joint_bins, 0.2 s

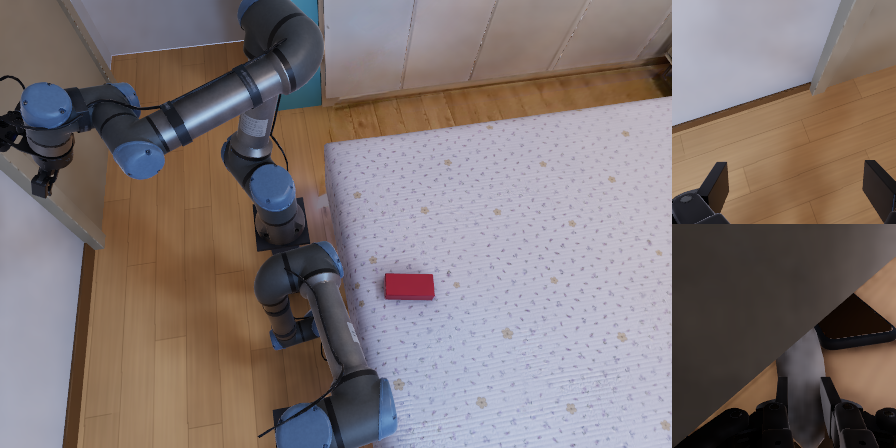R joints 8 -194 -86 -58 63 171, 228 -104 -506, 57 -75 -34, -81 -59 -4, 24. L joints 117 -70 -110 -70 69 41, -480 314 365, -44 17 -88, 33 94 2, 88. Camera 58 -365 1228, 8 46 -88, 99 -17 0

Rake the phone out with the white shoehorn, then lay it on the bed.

126 128 130 125 135 131 1 128 128 128 128 128 128 255
